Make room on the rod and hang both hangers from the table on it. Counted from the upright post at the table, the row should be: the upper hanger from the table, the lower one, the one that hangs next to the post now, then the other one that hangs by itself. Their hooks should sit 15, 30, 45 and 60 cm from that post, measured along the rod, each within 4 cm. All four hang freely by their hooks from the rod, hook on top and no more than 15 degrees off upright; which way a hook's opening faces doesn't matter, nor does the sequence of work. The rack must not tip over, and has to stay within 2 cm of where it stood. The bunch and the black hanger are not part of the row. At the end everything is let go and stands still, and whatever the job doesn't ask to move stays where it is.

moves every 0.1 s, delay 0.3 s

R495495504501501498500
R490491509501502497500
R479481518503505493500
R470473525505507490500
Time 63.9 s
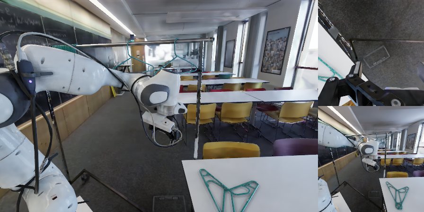C518 R501598416488598514416483551087e410515339

R457462533507510485493
R448455537508512482493
R442451540510512479491
R440451540511513478500
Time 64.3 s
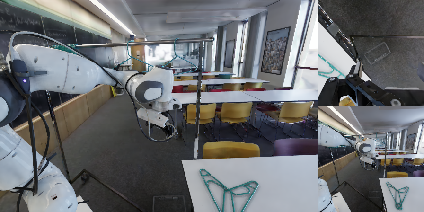C518 R498595420492598516416485553087e407515338

R441453539512512478493
R442456539512512478500
R444457541513512479492
R445458543514511479500
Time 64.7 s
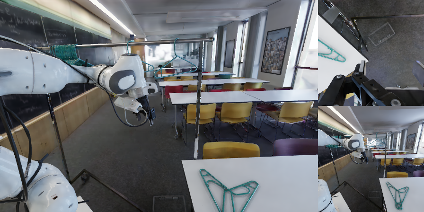C518 R479579437514596526421495561076e392519328

R446459544515510478494
R448460544515510478500
R449461545516509478500
R450460547517508478500
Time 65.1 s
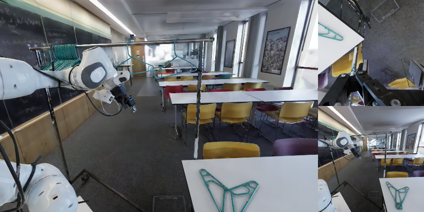C518 R462567449532588535426500568068e381525322

R450459550518507478500
R450458551518507478500
R449458553519506477500
R448458554520505477500
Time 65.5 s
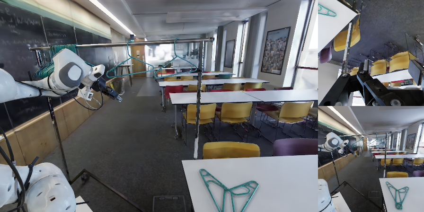C518 R440554466554570547432503573065e369531323

R447460555520504477500
R447461555521503476500
R451464551519503478500
R456467546518503479500
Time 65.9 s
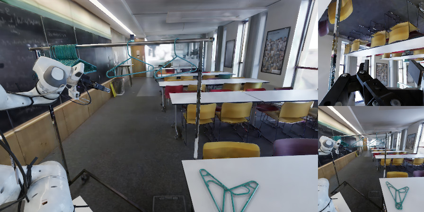C518 R422543482568547556435502576065e357538331

R468473535514502483500
R477478526511502486500
R488484515507501491500
R495488509505501494500
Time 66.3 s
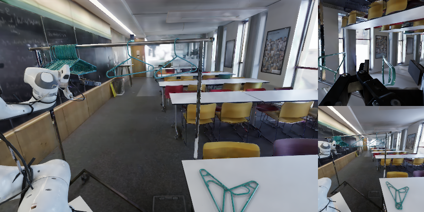C518 R406535496575523562436500577065e345549341

R499491505503500497500
R500493505
R500494505
R500494505
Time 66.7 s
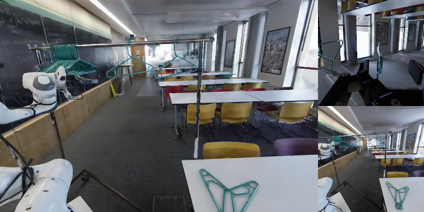C518 R401532500577513563437500578065e340556346

R501495504
R500497503
R500499502
hold
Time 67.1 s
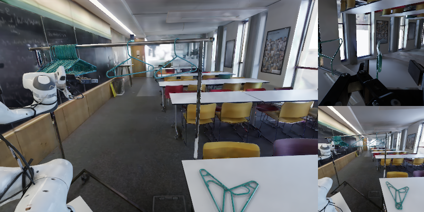C518 R401531501577511563437499577065e340557347

hold
hold
hold
hold
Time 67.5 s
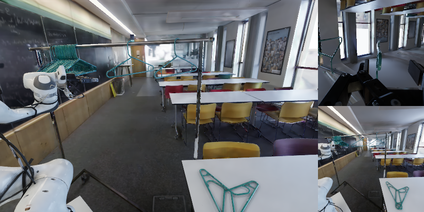C518 R402530501577510563437499577065e340557348

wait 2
R506498503499500501493
R512495507498500502493
R524491514497500503483
R533488521496499505489
R536488525495498505487
R535490527494497505500
R531495528495497504500
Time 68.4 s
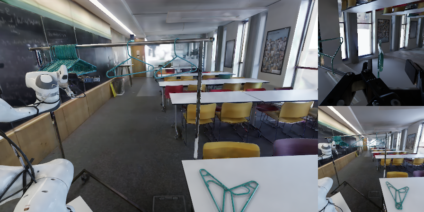C518 R405529503578511562438499578051e340555350

R527499528495497503500
R521501525496497501500
R517501522496497501500
R509500515497497500460
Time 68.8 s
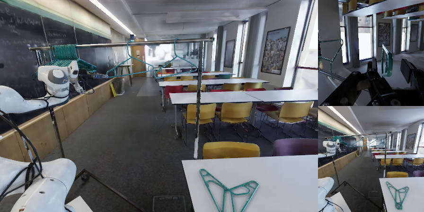C518 R417526509577515561438497579043e345549358

R504500510497498500460
R499500505497498500460
R498500503497498500471
R498501503497498500481
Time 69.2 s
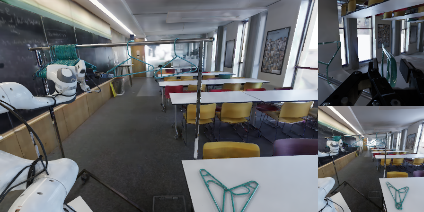C518 R422526515577516562438497578040e348547364

R499501502497498500490
R499501502497498500491
R499501501498499500491
R499498501
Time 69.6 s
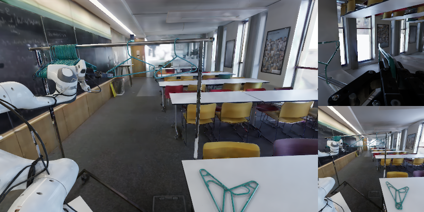C518 R422526515577516562437498578009e348546365

R499495501
R499495500
R499497499
R500498499
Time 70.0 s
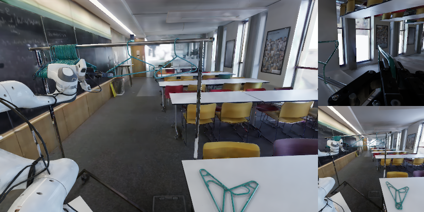C518 R422526516576516563436499577009e349545365

R500499498
R500499498
R500499498
R500499498
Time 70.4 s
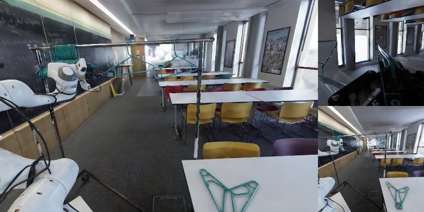C518 R422525516575517564436500577009e350545365

R501500498
R501500498
R501500498
R501500498
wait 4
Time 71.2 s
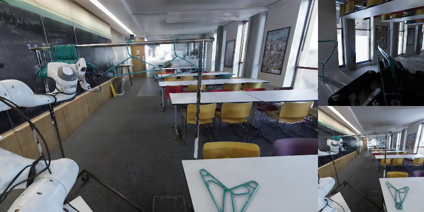C518 R422525516576517563436500577009e350545365

R498499497500497501491
R496498496500494501491
R491498494501488501491
R488500493501482501491
R487503492501478502491
R488506492500476503491
R488508494500475503491
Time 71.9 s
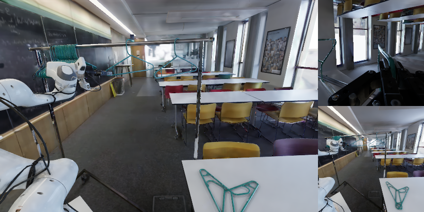C518 R421523515573516566433500574009e351543362

R488510497500475503491
R488511499500475503491
R487511501500475503491
R488511502500477503491
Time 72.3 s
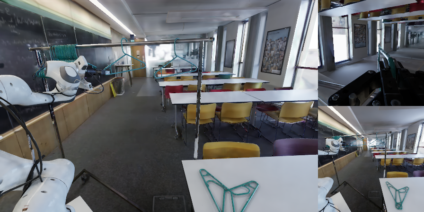C518 R418521513561516578421499562009e354538355

R488511503500480502491
R490514504500485502491
R490516503500489501491
R491512502501493500491
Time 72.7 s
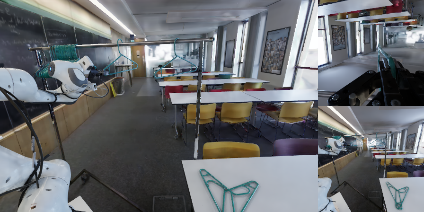C518 R416522512541517590409497542009e367528348

R491507500501495499491
R492506499501496499491
R492505498501496499491
R493505498501496499491
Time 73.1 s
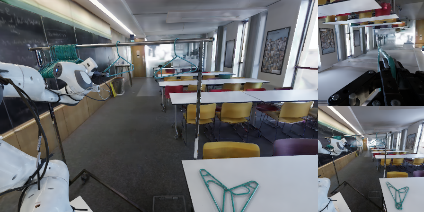C518 R415525513533518593406495535009e374523347

R493504498501497499491
R495503499501497499491
R498502499
hold
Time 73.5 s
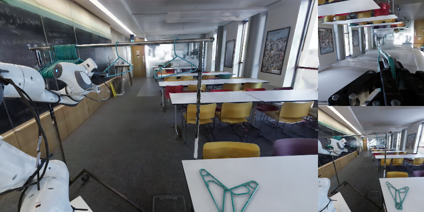C518 R414525513532518593406495534009e374523347

hold
hold
hold
hold
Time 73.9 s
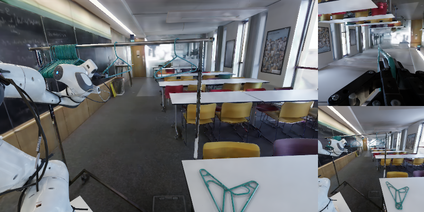C518 R413526513530517594405496531009e375523347

R500499500500501500535
R500499500500501500535
R500499500500501500534
R500499500500501500524
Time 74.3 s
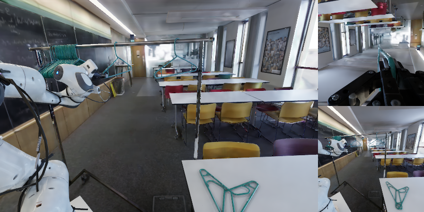C518 R413527513530517594405496531009e375523347

R500499500500501500515
R500499500500501500505
hold
hold
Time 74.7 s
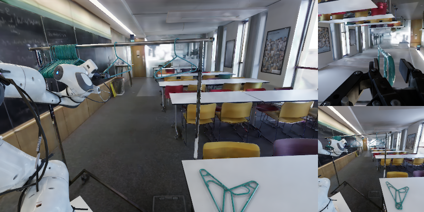C518 R413526513530517594405496531041e375523347

hold
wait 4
R498500493
R495499485
R489499469
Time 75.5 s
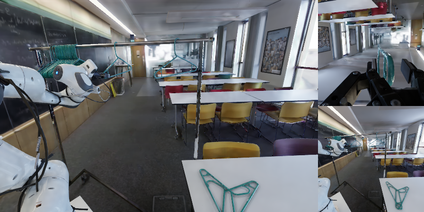C518 R413526513530517594405496531044e374523347

R485501454
R496502449502503502508
R510503449504507503507
R540503470506513503517
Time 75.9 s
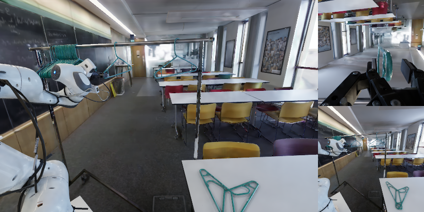C518 R412525510531517594405497532044e373524344

R563504490507517504511
R580505495506518503512
R588505495505518501500
R586503485503515499500
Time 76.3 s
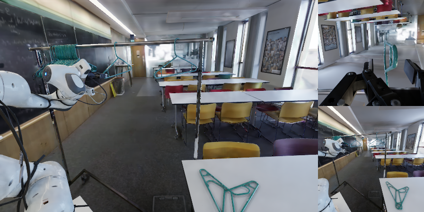C518 R416524499537514592408493538058e368528336

R582502478501514497500
R578503472500512496500
R578505470499512495500
R576506469498511495500
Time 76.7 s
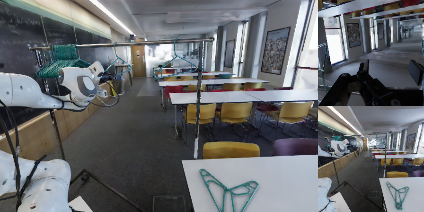C518 R443526497555513582418491556065e363530347

R575507469498511494500
R564506474498509495500
R555506480498507495500
R539505487498504496500
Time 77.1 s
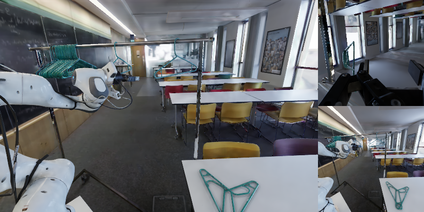C518 R465528490567513574427493568065e363530354

R528503492498502496500
R514501497499499497500
R505499501500497498500
R500498503500497498500
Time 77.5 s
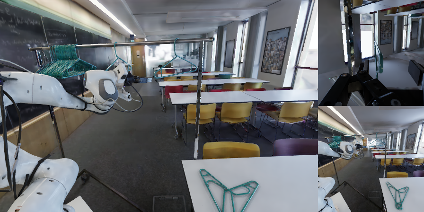C518 R486530482576512564436498577065e365530362

R499499504500496498500
R499499504500496498500
R499498504500497498500
R500500503
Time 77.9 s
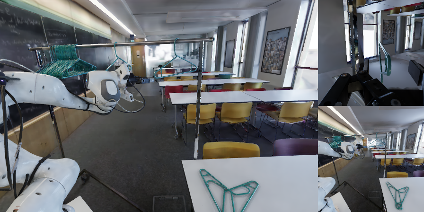C518 R489530481577512563437498578065e366530364

hold
hold
hold
hold
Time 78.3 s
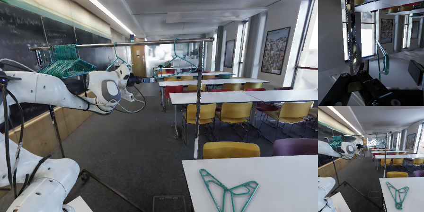C518 R489530481576510564435499576065e366530364

hold
hold
hold
hold
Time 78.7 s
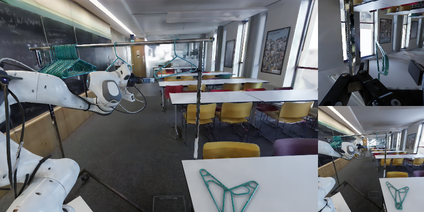C518 R489530482575510565435500576065e367529364

R505496504498500502485
R511492509497500504485
R519491516496500505481
R526491522495501506492
R530494525496500505493
R531498527497500504500
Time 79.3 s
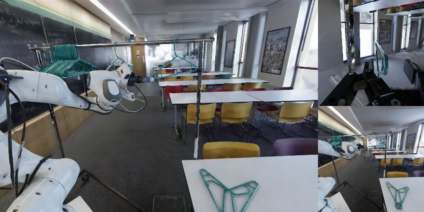C518 R489529483575511565435500576051e369528365

R528500524498500503500
R523501521498500502500
R514500515498500501460
R507499510498500501460
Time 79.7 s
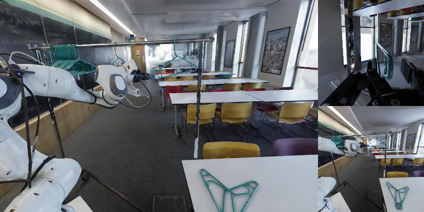C518 R497527489575515564435499576043e376525368

R503500506498500501460
R501501504497500501470
R501502503497500500480
R501502503497500500490
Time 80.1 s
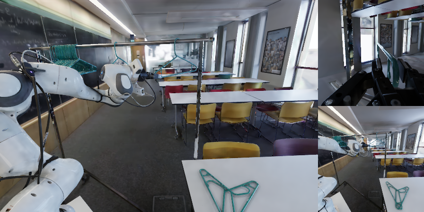C518 R501527493575515564435498576025e381524372

R501502502498500501491
R501502501499500501491
R501499500
R500495500
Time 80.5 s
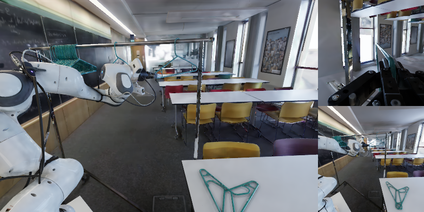C518 R501527493575516564435499576009e382524372

R500495499
R499496499
R498497499
R498497499
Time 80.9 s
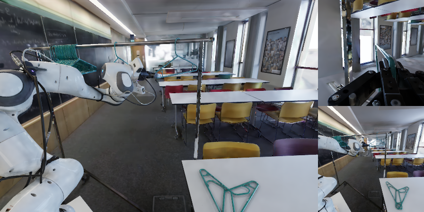C518 R502526494575517564435500576009e383524372

R498498499
R498498499
R497498499
R497498499
R498498499
hold
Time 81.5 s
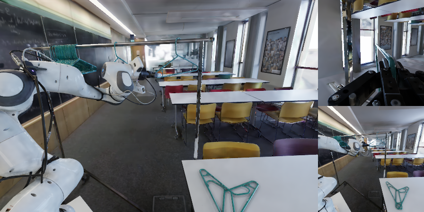C518 R502526494575517564435500576009e383523372

hold
hold
hold
hold
